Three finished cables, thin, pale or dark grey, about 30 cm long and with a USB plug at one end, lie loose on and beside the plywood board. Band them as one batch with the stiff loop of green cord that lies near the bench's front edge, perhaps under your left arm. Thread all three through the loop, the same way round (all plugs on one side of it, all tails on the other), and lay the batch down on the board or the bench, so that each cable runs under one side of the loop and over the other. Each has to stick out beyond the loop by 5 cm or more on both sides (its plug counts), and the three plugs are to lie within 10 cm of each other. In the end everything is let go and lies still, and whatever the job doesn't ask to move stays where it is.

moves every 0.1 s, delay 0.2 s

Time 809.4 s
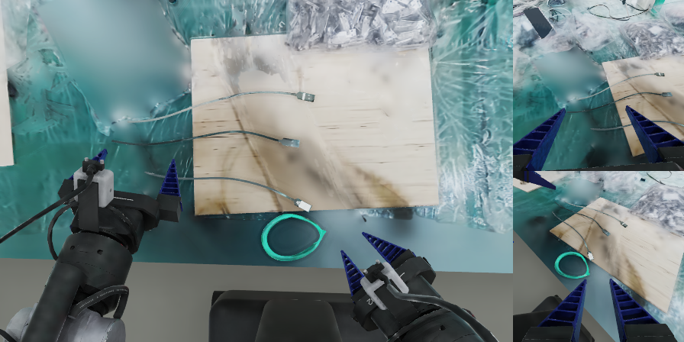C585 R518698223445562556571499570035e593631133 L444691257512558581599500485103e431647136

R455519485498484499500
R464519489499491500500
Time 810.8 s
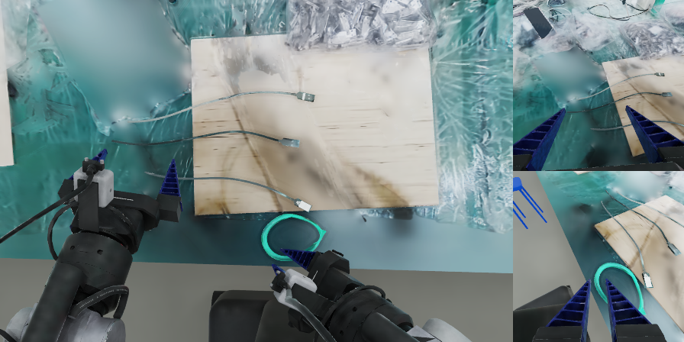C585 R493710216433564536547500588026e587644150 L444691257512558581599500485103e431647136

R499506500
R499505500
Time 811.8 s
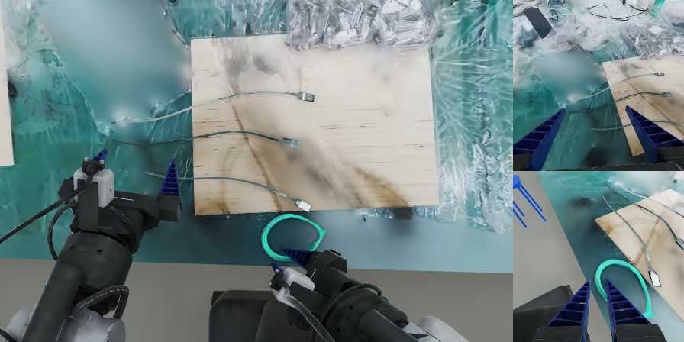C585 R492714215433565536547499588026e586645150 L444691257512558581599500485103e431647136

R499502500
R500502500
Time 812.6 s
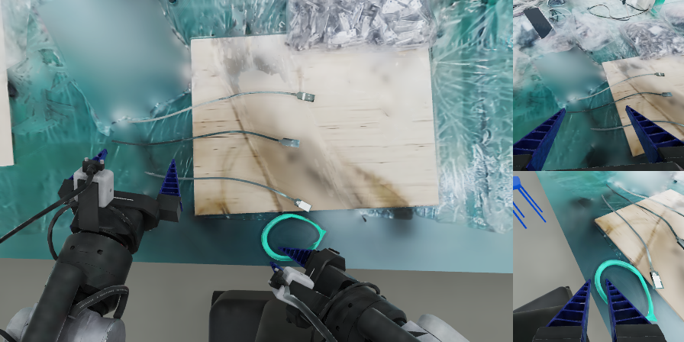C585 R492715216432564537547499588026e586645150 L444691257512558581599500485103e431647136

hold
hold
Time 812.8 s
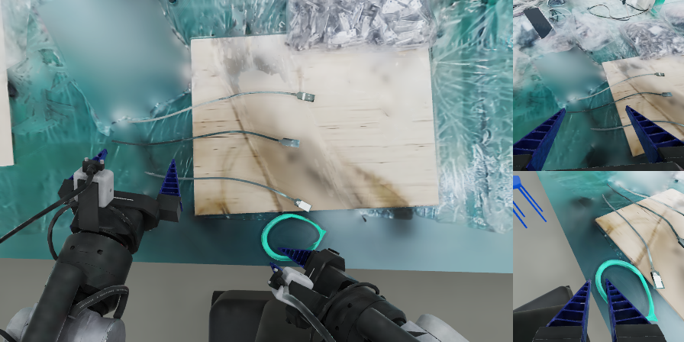C585 R492715216432564536547500588026e586645150 L444691257512558581599500485103e431647136

R501500501500500500474
R500500501500500500474
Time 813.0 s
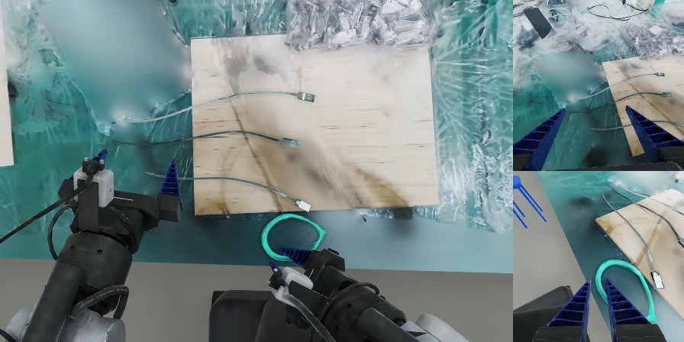C585 R492715216432564536547500588026e586645150 L444691257512558581599500485103e431647136

R500500500500500500486
R500500500500500501491
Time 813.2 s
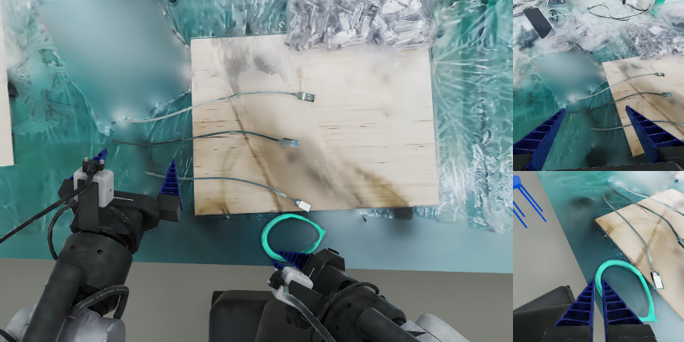C585 R492715216432564536547500588011e586645151 L444691257512558581599500485103e431647136

R500500500500500501491
R500500500500500500491
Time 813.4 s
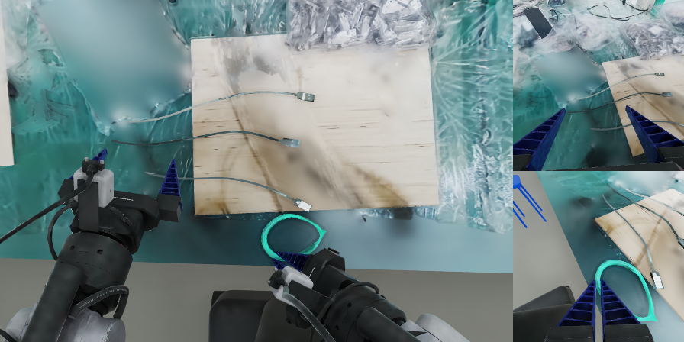C585 R492715216432564536547500588009e586645151 L444691257512558581599500485103e431647136

hold
hold
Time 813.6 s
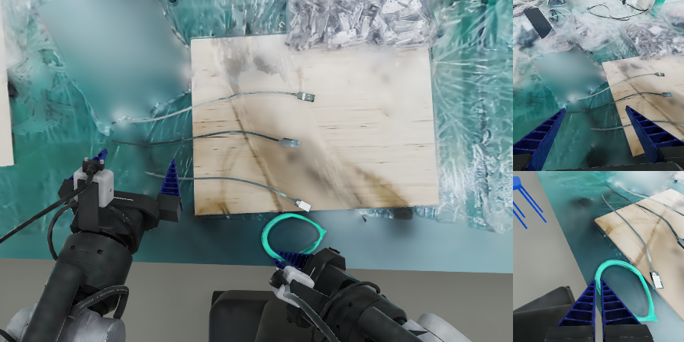C585 R492715216432564536547500588009e586645151 L444691257512558581599500485103e431647136

R501495501499500501491 L504501499499505501488
R502489502497500502491 L508503498498510502488
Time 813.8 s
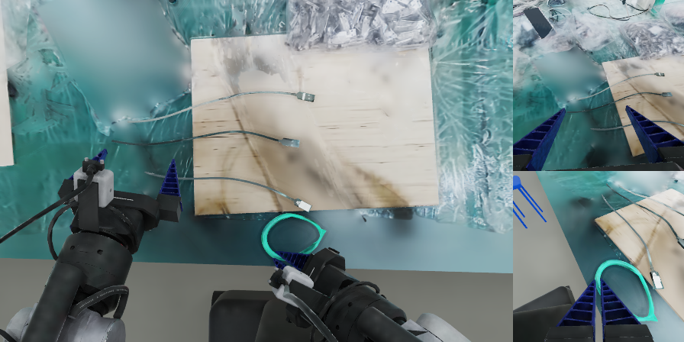C585 R492715216432564536547500588009e586645151 L444691257512558581599500485103e430647136

R506479511492502505491 L515506497497520504480
R510472520488504508491 L522509496496527506486e433485525
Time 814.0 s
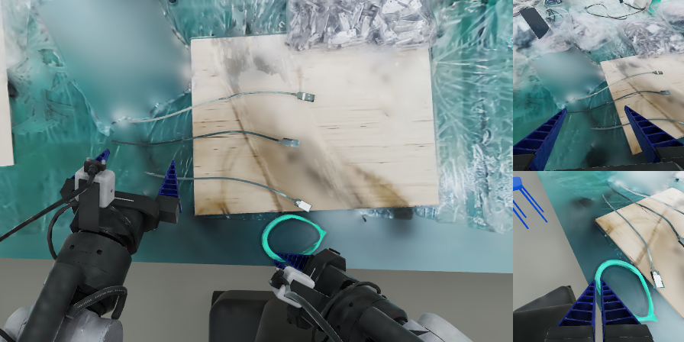C585 R492714215432564535547502588009e587645152 L445691256515558580598501481096e427646136

R518471535484508512491 L523510496495531508479e430480537
R522474542480512514491 L526510495495533507486
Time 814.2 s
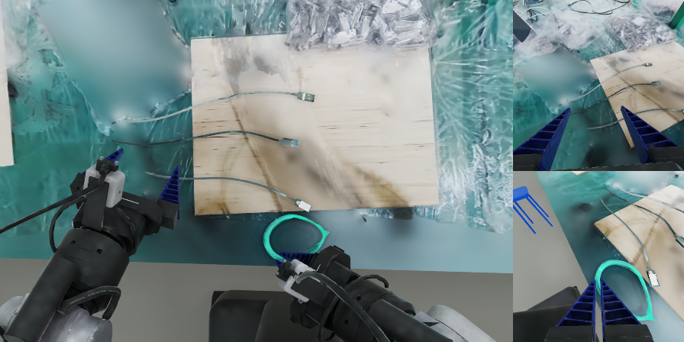C585 R493710217429563531548512587009e591643156 L448693255526561575594503465084e417644140

R527478551479515515491 L524510495495533507480
R526480549480515515491 L524510495495533508486
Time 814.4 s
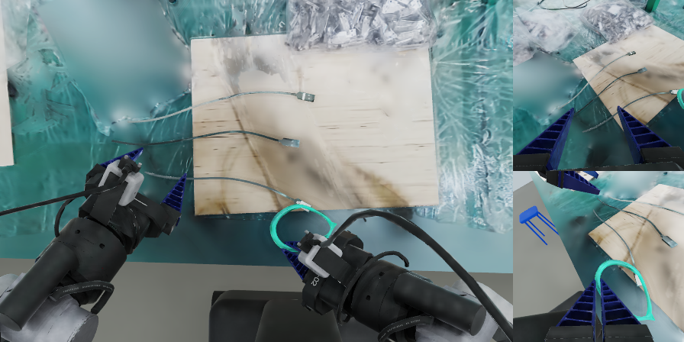C585 R497704223424559527552529580009e597640164 L454695254539565565583506444071e403640149

R520489535488510509491 L513506498497519505492
R520491534488510510491 L513507498497519504486
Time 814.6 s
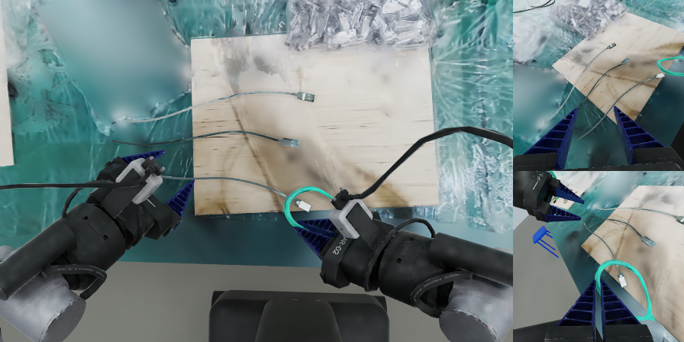C585 R502699232420554526555548569009e601636171 L459697252550569552566508426059e394636159

R524488538481513517491 L521510493495528506487
R534491550481517520491 L523509498495532508480
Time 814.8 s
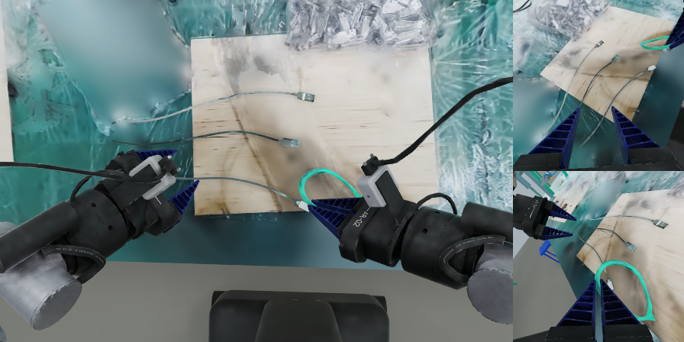C585 R506697238418550527555558560009e603634174 L462698251554572543555508417052e391633168

R535495547483518522491 L524510496495532507486
R535498544484518522491 L523511496495532507485
